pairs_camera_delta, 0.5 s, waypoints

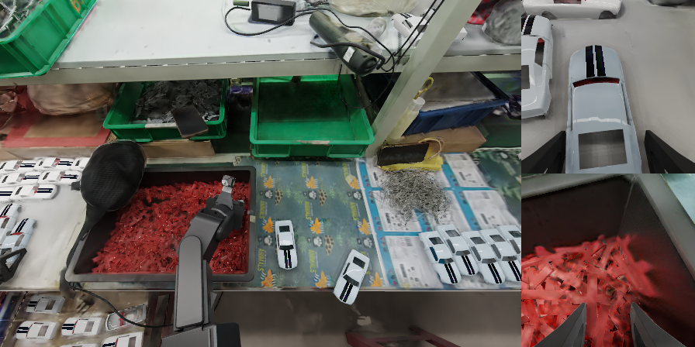R -73 85 636, 26 -22 94, 95 25 -20, 35. L -716 227 614, 3 -39 92, 100 -2 -4, 62. Camera 634, -4 -52 -85

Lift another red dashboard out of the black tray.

R: position x=-10 y=+2 z=+4 rotation rx=-0.3 ry=-1.4 rz=+0.3 grip=+2 | L: position x=-6 y=-8 z=-26 rotation rx=+2.1 ry=-0.2 rz=-0.4 grip=+1
